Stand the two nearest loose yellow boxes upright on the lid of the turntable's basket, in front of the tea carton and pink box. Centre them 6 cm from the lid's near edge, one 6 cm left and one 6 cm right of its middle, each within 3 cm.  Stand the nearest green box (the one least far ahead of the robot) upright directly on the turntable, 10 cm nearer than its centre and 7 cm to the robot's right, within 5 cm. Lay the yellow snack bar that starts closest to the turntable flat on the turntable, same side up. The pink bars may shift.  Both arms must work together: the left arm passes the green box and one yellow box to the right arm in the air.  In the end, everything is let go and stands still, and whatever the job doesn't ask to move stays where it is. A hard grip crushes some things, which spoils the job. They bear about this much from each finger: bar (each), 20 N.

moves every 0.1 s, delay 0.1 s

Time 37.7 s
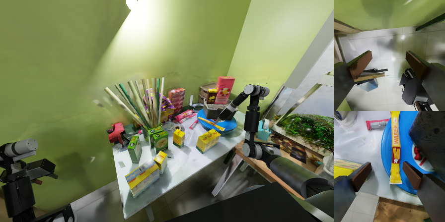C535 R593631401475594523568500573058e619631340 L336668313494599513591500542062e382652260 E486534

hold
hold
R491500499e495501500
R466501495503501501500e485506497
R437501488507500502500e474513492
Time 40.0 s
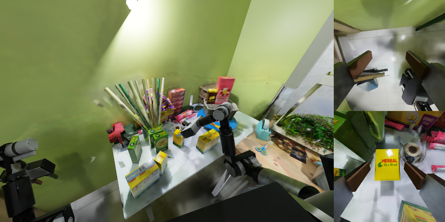C535 R522633373452579538562500578063e593648323 L336668313494599513591500542062e382652260 E486534

R500514500
R501514499
R501514499
R500508500500500500495
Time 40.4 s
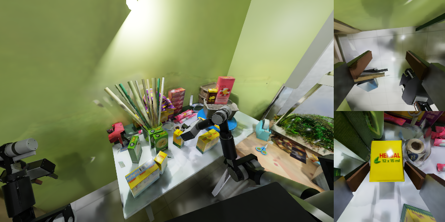C535 R522639373452579538562500578063e595651320 L336668313494599513591500542062e382652260 E486534

R500502500500500500495
R500500500500500500489
R500500500500500500489
R500500500500500500489
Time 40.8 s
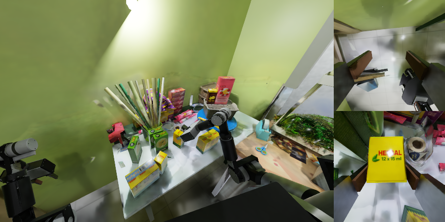C535 R522640373452579538562500578052e596652318 L336668313494599513591500542062e382652260 E486534

R500500500500500500489
R500500500500500500489
R500500500500500500495
R500500500500500500495
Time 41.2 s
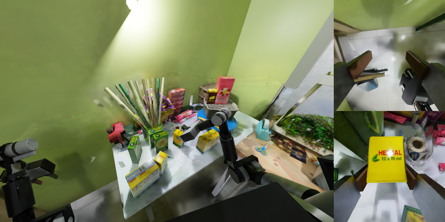C535 R522640373452579538562500578048e596651319 L336668313494599513591500542062e382652260 E486534

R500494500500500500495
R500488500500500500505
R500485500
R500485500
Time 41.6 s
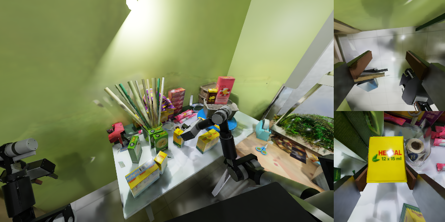C535 R522637373452579538562500578048e595650320 L336668313494599513591500542062e382652260 E486534

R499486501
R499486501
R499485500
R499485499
